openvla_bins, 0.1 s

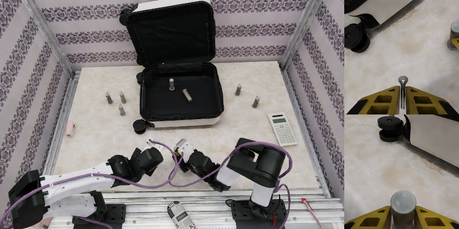R 23 157 1003, -60 -34 72, 73 -61 31, 20. L -87 159 935, 19 -17 97, 84 54 -7, 3. Camera 977, -4 -54 -84

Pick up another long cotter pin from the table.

128 129 130 128 128 128 0 128 128 129 128 128 127 0
